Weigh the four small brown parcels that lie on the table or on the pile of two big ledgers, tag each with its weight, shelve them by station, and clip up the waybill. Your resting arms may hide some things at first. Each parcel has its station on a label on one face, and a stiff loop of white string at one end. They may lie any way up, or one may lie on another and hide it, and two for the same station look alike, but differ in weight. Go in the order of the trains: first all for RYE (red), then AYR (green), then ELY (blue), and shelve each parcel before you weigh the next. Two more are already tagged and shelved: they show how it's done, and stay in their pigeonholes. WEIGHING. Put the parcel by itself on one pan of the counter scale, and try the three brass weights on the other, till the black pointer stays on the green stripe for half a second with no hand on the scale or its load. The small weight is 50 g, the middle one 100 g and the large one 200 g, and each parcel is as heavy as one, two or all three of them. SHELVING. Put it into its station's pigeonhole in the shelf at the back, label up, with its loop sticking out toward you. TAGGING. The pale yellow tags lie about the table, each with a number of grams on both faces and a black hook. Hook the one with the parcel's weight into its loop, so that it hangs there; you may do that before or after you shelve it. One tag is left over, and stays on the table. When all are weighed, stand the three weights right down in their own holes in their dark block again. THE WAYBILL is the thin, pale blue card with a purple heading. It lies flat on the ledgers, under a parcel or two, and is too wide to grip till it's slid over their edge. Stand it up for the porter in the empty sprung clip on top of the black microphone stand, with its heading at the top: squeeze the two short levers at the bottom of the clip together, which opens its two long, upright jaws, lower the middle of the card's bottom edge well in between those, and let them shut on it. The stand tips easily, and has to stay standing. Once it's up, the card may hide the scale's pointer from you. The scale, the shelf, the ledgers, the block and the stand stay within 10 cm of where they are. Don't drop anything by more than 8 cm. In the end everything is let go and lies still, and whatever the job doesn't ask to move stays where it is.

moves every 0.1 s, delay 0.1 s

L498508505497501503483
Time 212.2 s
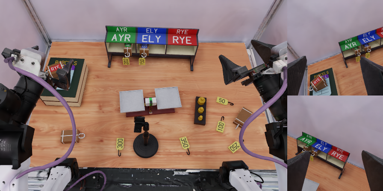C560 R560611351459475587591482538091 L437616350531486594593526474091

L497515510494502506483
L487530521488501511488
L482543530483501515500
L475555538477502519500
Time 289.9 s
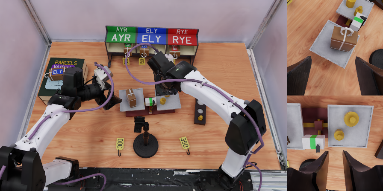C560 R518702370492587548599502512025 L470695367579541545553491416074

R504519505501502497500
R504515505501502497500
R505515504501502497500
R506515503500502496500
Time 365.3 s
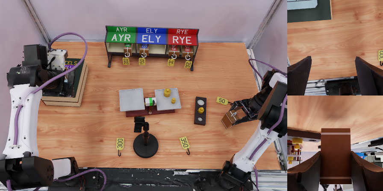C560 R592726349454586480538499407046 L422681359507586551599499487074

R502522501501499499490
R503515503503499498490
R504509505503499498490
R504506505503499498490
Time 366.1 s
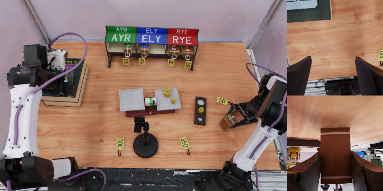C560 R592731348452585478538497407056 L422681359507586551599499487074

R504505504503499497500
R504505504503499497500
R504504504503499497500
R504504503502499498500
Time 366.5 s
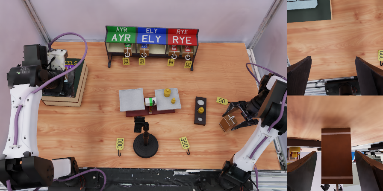C560 R592732349452585479538498407067 L422681359507586551599499487074

R504491501501499499510
R503479498500498500510
R505467499506492499508
R506457500513486498500
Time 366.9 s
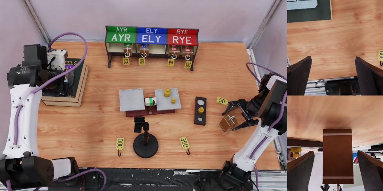C560 R592731349453586479538499408076 L422681359507586551599499487074

R506456499524478496500
R505458499531471494500
R503466497534466493500
R502477495533463492500
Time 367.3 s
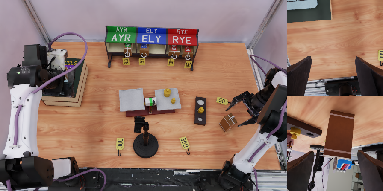C560 R595720350459591491554516418076 L422681359507586551599499487074

R500487495532461491500
R499492499533460489500
R499494502534460488500
R500495504535460486500
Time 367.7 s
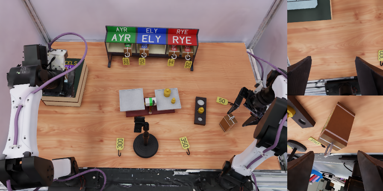C560 R594716347467594505579530447076 L422681359507586551599499487074

R501496506535460485500
R501498509535459483500
R500499511535460482483
R500500512534460481483
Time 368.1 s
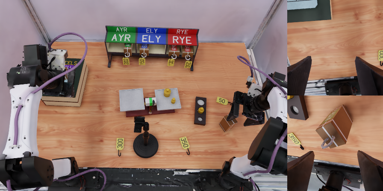C560 R594715344475594521595528487074 L422681359507586551599499487074

R500501513531464482487
R500501514528468483500
R500503514522475487500
R499503513518481490500
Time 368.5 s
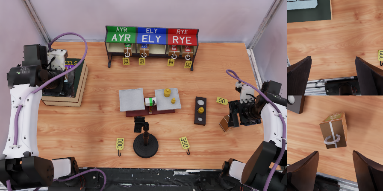C560 R593717342480591536597512523060 L422681359507586551599499487074

R499500514513487493500
R499498514510491496500
R499495514508494497500
R500495512507496498500
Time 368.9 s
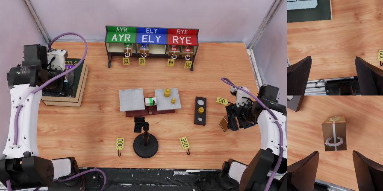C560 R593719343481589541594504534060 L422681359507586551599499487074

R499495511507497499500
R499496511506497499500
R498496509506497499500
R498497506504498500500
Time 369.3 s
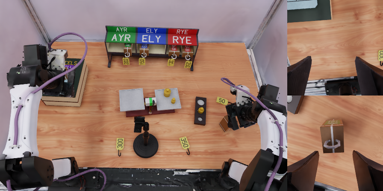C560 R593718345482588543593502536060 L422681359507586551599499487074

R499498503
hold
hold
hold
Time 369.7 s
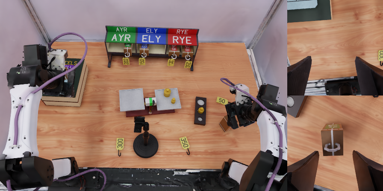C560 R593718346481587546593501537060 L422681359507586551599499487074

hold
R499509506501499499500
R498517512503497498500
R496527514503496499500
R495532514501497499500
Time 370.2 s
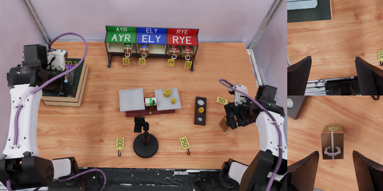C560 R592720347480586547592500539060 L422681359507586551599499487074

R496529510499498500500
R495524506498499500500
R498513504
R500507502
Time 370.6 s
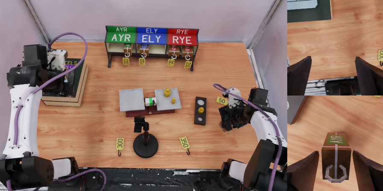C560 R590729349478587545590501543060 L422681359507586551599499487074

R501503502
R501503501
R501504499
R501504499498502500500
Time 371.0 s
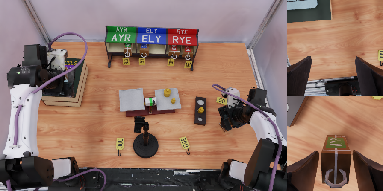C560 R590729350478586546590500544060 L422681359507586551599499487074

R501504498498502500463
R501503498498502500463
R501502499499502500473
R501501499499501500487
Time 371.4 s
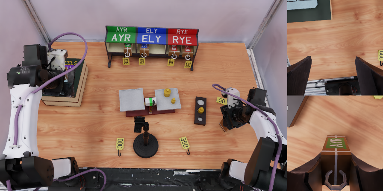C560 R590730350478587545591501542036 L422681359507586551599499487074

R501501499499501500487
R501501499499500500487
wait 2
R501494500500500499490
R501487501
R501481500
R500475499
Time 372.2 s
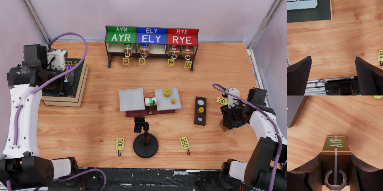C560 R590730349478587544591501542036 L422681359507586551599499487074

R500476501
R500477506503499500490
R500477510506499500490
R501477513507499500490
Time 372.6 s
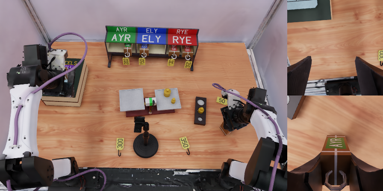C560 R590729346479590539591504541036 L422681359507586551599499487074

R501478514508499499490
R501478515508499499490
R493474513507501499490
R484473507503503500490
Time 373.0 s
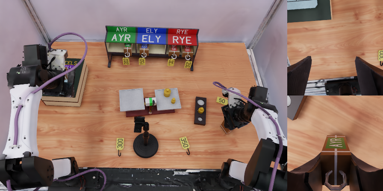C560 R590726347479589541591503541036 L422681359507586551599499487074

R467469504500504500490
R457467502497506500490
R445462506497506500490
R440458509498507500490
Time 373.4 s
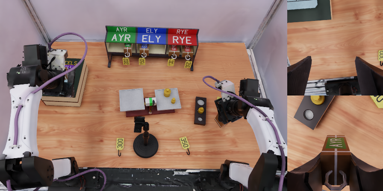C560 R579716350479588543590501543036 L422681359507586551599499487074

R435458511499502500490
R433461512499498500490
R432469513497491499490
R430473513497486498490
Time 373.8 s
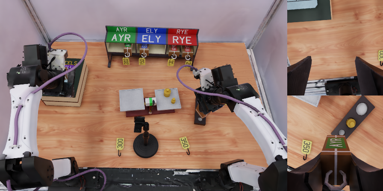C560 R555700354474587542586501551036 L422681359507586551599499487074

R429476514497481498490
R427477514498478498490
R425481513499474498490
R424485512499471498490
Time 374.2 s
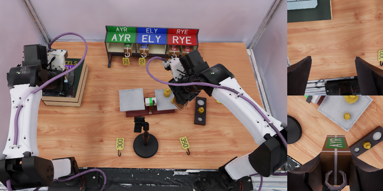C560 R530691359466588534573502568036 L422681359507586551599499487074

R422492511499467498490
R421497511499465498490
R421507513500465499490
R421515514501465500490
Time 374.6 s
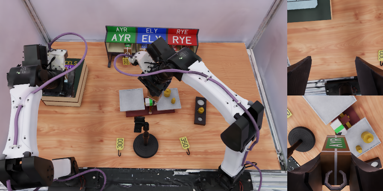C560 R504686365457587523550502587036 L422681359507586551599499487074

R435530512502469501490
R448541511503473501490
R475542503501482499490
R489532503501489500490
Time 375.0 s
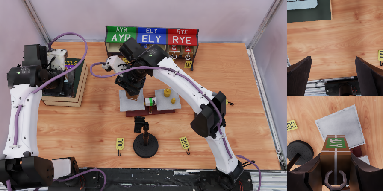C560 R484695368453588510525502597036 L422681359507586551599499487074

R493517504502493502490
R495509503502495503490
R494499504503496504490
R494499504503496504490
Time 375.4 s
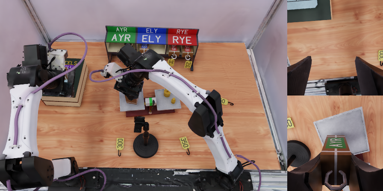C560 R483702368455589507520503598036 L422681359507586551599499487074

R496498503502497503490
R496499502502497503490
R497499502502497503490
R498498501501498502490
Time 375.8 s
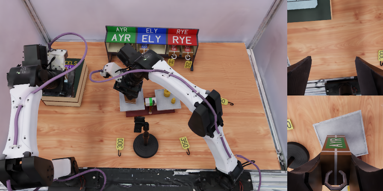C560 R482703369454588507518502598036 L422681359507586551599499487074

R499494501
R499491502
R500492502
R500492502
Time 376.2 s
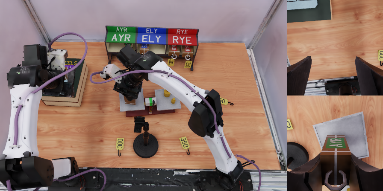C560 R482704368453588506516502599036 L422681359507586551599499487074

R499492501
R496500503
R494508505502499501490
R496513504
R499519501500500499490
R502520499
R503516498498500498490
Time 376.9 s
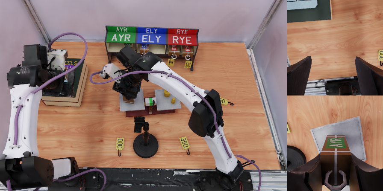C560 R480705370451587507516501599036 L422681359507586551599499487074

R502510499
R502509499
R503509497498500498522
R503509497498500498522
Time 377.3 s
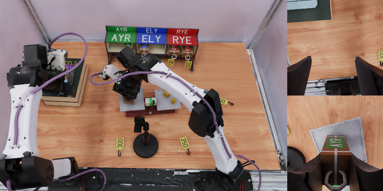C560 R480706370451587507516501599036 L422681359507586551599499487074

R504508497498500498520
R506513497497501496500
R506518496496501495500
R505517497497501495500
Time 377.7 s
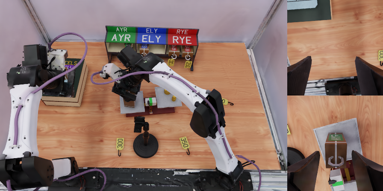C560 R480704370449586508515500599057 L422681359507586551599499487074

R504514498497501495500
R507502499498500496500
R510491498498500497500
R524486497498499497500
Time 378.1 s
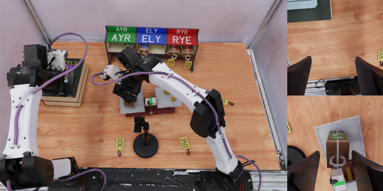C560 R481705369451587506515501599057 L422681359507586551599499487074

R536482495499499497500
R559483491495499494500
R575478488493499492500
R586477482486501488500
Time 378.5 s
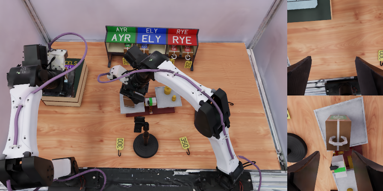C560 R492704368456590503516504599057 L422681359507586551599499487074

R592484476480503484500
R581496480481517483500
R569501487486530484500
R550504495495540486482
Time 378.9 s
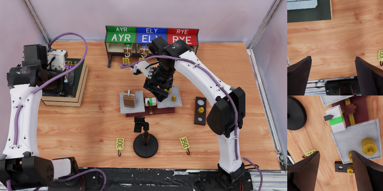C560 R517700367467594495527515595057 L422681359507586551599499487074

R539504502503546488482
R520506510510548490487
R508508518516550493500
R493509525520549497500
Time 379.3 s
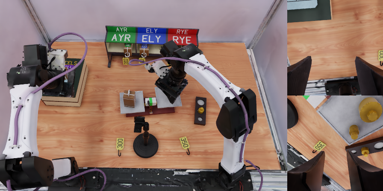C560 R529704365479598503563511577039 L422681359507586551599499487074

R484509527523547501500
R489497524526537508500
R500486522528529513500
R522472515524519513500
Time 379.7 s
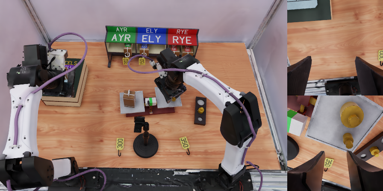C560 R527710367486596525587499550039 L422681359507586551599499487074

R534462511520511511500
R535465513514508507500
R531475510508506503500
R515489506504502500500
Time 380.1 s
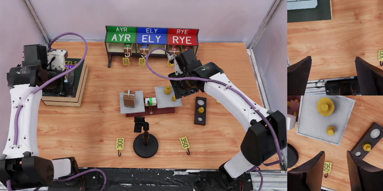C560 R537700369481588544593501537039 L422681359507586551599499487074

R506498502
hold
hold
hold
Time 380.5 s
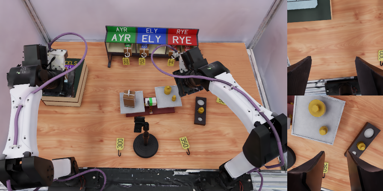C560 R540699370482587545593501536039 L422681359507586551599499487074

hold
hold
R501498501
R500498501
R500498501
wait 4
